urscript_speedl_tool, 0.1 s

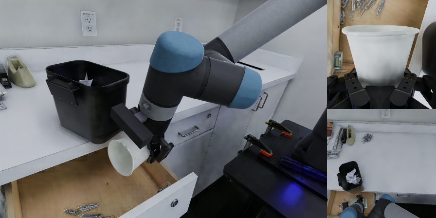R -21 330 370, -18 95 26, -73 -30 62, 66. Camera 329, 5 49 87, 99 -11 0

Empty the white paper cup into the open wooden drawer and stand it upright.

speedl(in_tool([-0.061, 0.009, -0.042, 0.14, 0.57, 0.38]), a=5)
rq_move(57)
